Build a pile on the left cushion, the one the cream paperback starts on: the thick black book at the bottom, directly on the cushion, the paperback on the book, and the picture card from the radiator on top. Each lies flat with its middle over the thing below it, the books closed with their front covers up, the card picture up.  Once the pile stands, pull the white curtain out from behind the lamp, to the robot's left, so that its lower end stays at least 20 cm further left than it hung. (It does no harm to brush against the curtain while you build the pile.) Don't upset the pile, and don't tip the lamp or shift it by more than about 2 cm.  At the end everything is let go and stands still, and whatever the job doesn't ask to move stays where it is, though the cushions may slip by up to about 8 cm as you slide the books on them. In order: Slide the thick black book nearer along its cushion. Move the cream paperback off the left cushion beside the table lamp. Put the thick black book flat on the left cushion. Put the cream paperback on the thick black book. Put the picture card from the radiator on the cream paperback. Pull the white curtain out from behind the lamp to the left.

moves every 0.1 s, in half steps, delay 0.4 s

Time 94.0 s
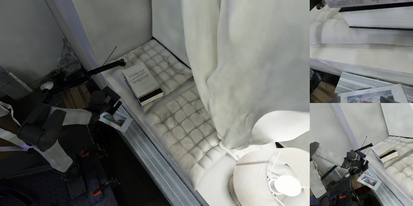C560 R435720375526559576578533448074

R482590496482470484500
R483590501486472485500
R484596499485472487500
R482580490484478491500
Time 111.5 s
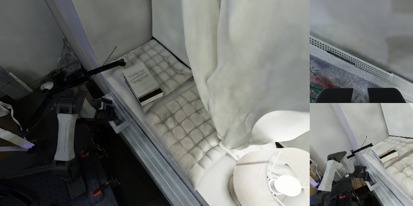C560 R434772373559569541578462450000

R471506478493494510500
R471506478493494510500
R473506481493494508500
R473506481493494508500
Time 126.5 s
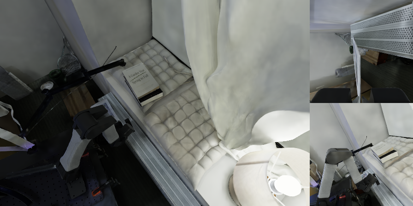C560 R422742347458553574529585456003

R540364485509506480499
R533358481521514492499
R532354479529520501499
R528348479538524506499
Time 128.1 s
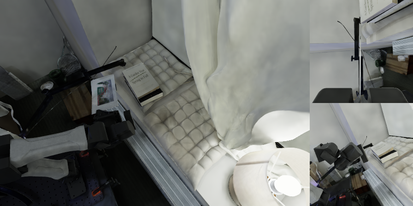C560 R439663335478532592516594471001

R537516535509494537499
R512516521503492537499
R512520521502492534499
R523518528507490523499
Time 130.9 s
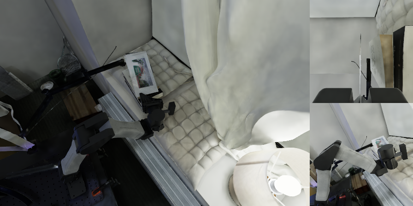C560 R482678364479500598499600500001

R494496498
R496496499
hold
hold
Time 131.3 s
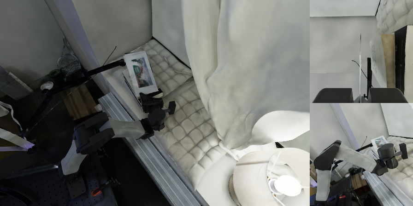C560 R482677364477500597499600500001

hold
hold
R499514496
R497528491
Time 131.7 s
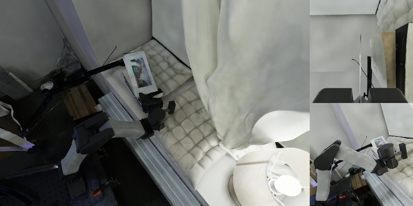C560 R482677364476500597499600500001

R495540488
R496550486498500506499
R496558486494500511499
R495556488494500513499
R495546488495500509499
R497542491496502507499
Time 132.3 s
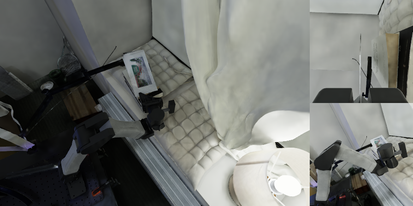C560 R481677364475499597504600502001

R497542491498502508499
R497546491498502508499
R497548491494502511499
R495540490494502513499
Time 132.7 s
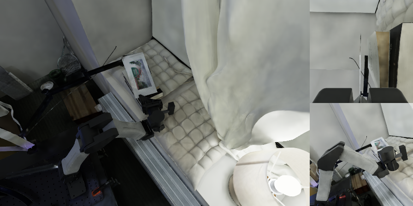C560 R481681364474499597502600502001

R495532490495502509499
R497530491496502507499
R497530491496502507499
R497528491496502507539
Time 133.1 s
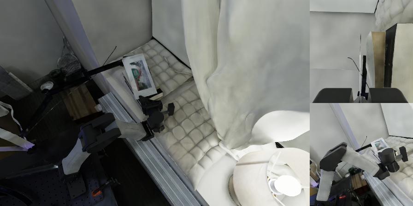C560 R481683364474498597503600502001

R497528491496502507539
R498524493498502506530
R500518494499502504508
R501508496
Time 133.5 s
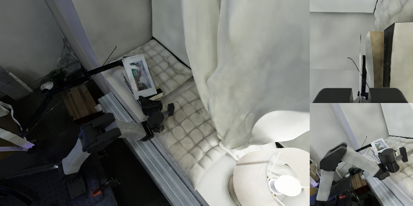C560 R481684364474499597501600502005

R503500497
R503496497
R503496497
R503496499
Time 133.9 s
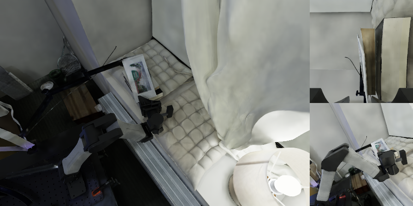C560 R480688363474499597499600500040

R503496499
hold
hold
hold
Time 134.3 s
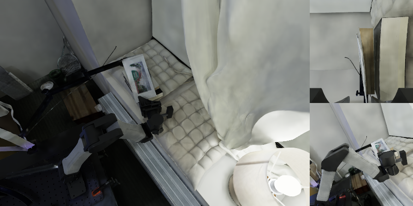C560 R480688363474499597499600500040

R509498471501508498500
R516498442501518498500
R516494449501516498500
R519476445502518494534
R517460445504520489534
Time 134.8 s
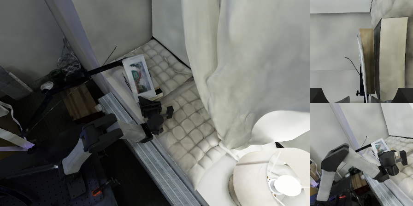C560 R480688362475499597498600500040

R514446450504522474521
R519440454501526465500
R517436466501526452500
R514430475500526439500
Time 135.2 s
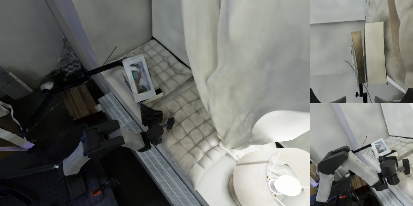C560 R482691352484500599494600499063

R517432478501526437500
R520438477500528441500
R524442483497528444500
R526444485494528448500
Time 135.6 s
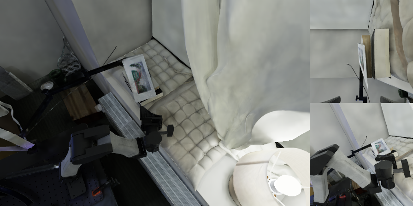C560 R484685344496502600505600499074

R530444493486528445500
R533446496481530446500
R539446502479530441500
R546442506476528436500
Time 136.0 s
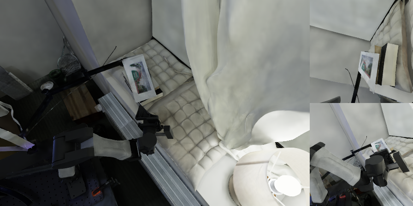C560 R486677341509502600528596496074

R551438512476528436500
R551428516475528433500
R548424519474526435500
R549422518473526439500
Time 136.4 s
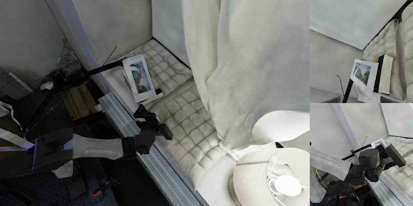C560 R489673339523509597541589482074

R550422514475528440500
R550420514475528440500
R547420511474530443500
R547420511474530443500
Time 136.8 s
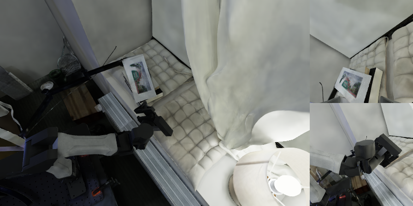C560 R495669340538516591556575464074

R545416510474530443500
R546414508473530445500
R544414508475530446500
R542410505475530446500
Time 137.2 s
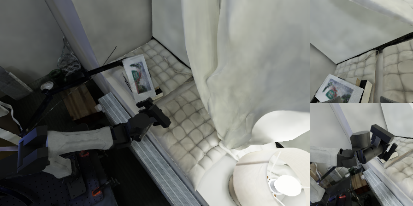C560 R501665343552518584565555448074

R541410504475530446500
R541406504475530446500
R541408504475530446500
R541414503475530448500
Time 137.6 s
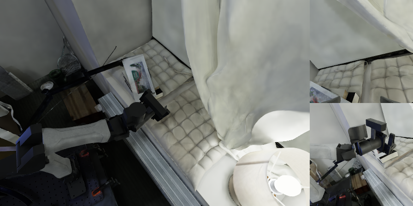C560 R507660345565517574567533433074

R541424504473532452500
R542438505472532456500
R542446507472532457500
R540446506469532459500
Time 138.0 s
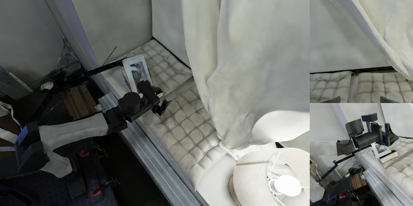C560 R512652346577509564563509423074

R538442506469532459500
R536438507472532457500
R522450503478524470500
R511466499485516483500
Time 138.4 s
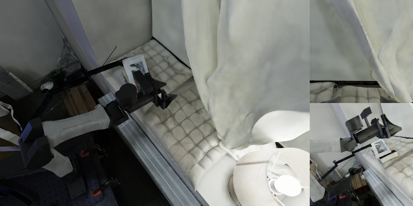C560 R519645348585498552552486415074

R504470501491508489500
R503470505497504491500
R501470509499502491500
R501472511500502494500
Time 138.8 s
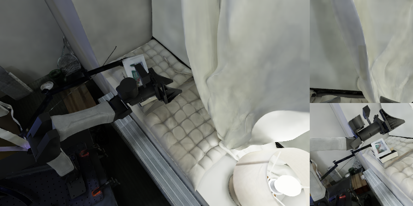C560 R524641349590489542537468413074

R499476510
R497486510
R499496504
hold
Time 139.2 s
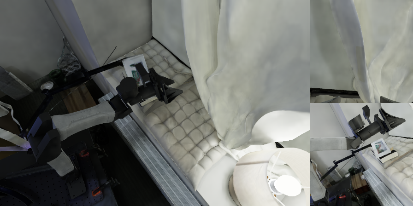C560 R524639348591488540534465413074

hold
hold
R488514498507490513475
R478526495514482523475
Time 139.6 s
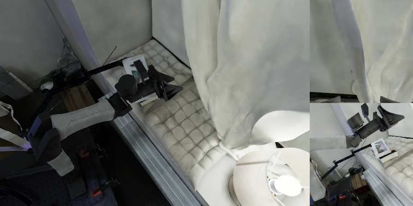C560 R524636349591485540533465412074

R467526492524476531490
R457516489532472533509
R454512479535472534500
R451514482535470536500
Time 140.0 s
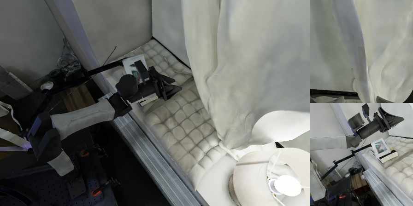C560 R524639350591490541535465413050

R448524486534468538500
R447530489534466540500
R444532491534466540500
R442530492533466542500
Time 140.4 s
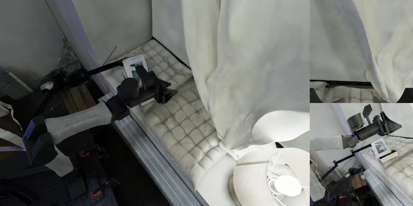C560 R520644348587501550549482415050

R440528491533466542500
R438528491533466542500
R436528490533464542500
R433530492532464544500
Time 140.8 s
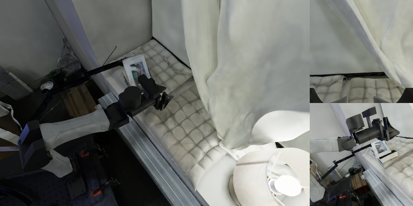C560 R516650346579510561561505421050

R432530491532464544500
R432530491532464544500
R433532492532466546500
R434534490530466545500
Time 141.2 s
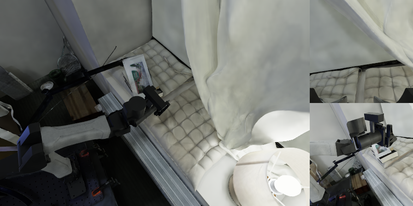C560 R511655345567515572567529432050

R436542490529464549500
R437552488528464551500
R437560486527464553500
R435560486525466554500
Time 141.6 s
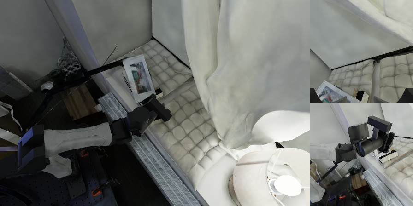C560 R504658344553514583569550447050

R435556486524464556500
R438552485524466556500
R439552487524466556500
R441554488523466560500
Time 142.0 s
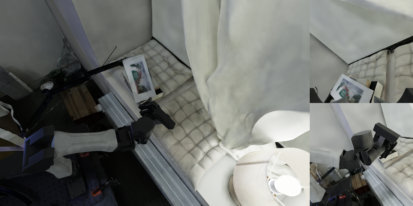C560 R499662343538510592564568466050

R444558493516462564500
R447560494506460567500
R453556498502460561500
R461542504501460551500
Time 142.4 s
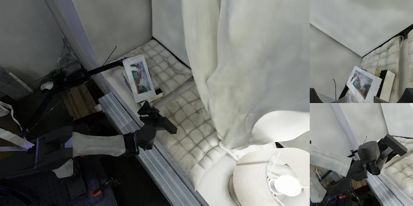C560 R494668343523502597556582485050

R470528509499460542500
R474522509499464535500
R472518510502468528500
R473512504502476521500
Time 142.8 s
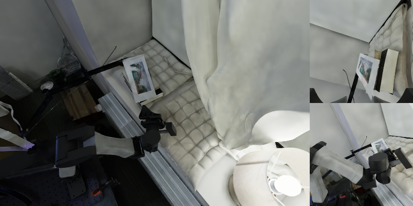C560 R489678343505502600530595496050

R477510501499480523500
R481508500498480520500
R484508503499480516500
R482512505499482516500
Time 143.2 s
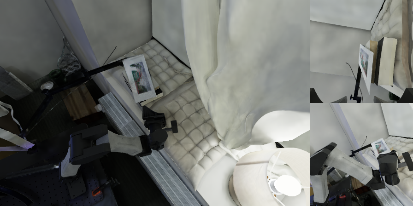C560 R488683345492502600517599500050

R480514502500482519500
R483512501499482516500
R486506498498486518500
R487500496498490514500
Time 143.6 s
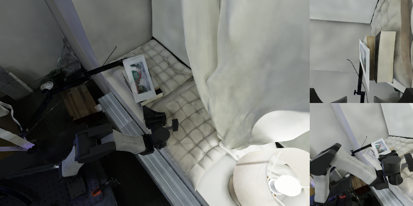C560 R487685346484501599508600500050

R487496496499492510500
R489498496499494508500
R489500496498494508500
R489502496497494510500
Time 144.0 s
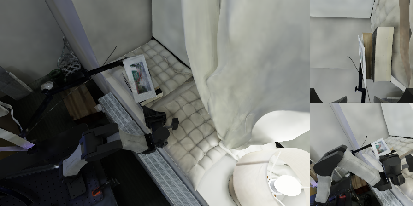C560 R486687348478499598503600501050

R490502497499494504500
R492498498
R494498498
hold
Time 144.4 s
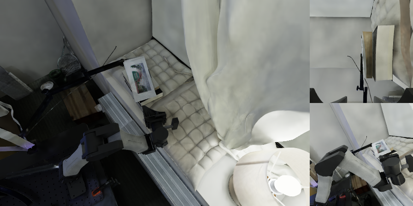C560 R486687347477499597499600501050

hold
hold
R503484490502512488524
R505470483501524477524
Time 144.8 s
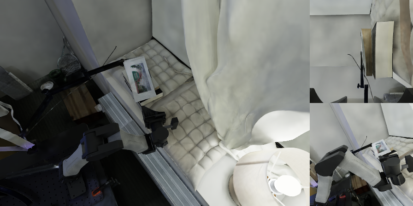C560 R485687347475499597499600501050

R508454475503534463512
R517436472505540443500
R529434469504544442500
R531444470504546449500
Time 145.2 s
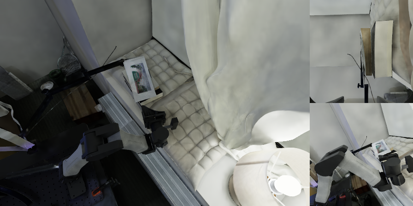C560 R484687347476499597496600499068

R531454474501546452500
R533456477499546456500
R538454480493544456500
R539454483485542453500
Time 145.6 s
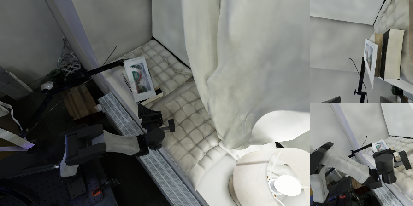C560 R483680344488501599514599501074

R544458487480540450500
R549458490476538442500
R554454496475536440500
R559446498474536435500
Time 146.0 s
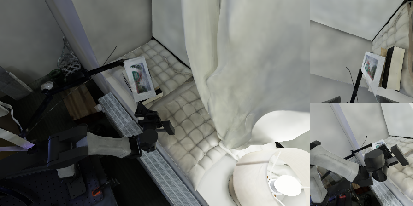C560 R486672342507503600534594495074

R558438504474536435500
R556438503473536439500
R556440501474536442500
R556440497474536443500
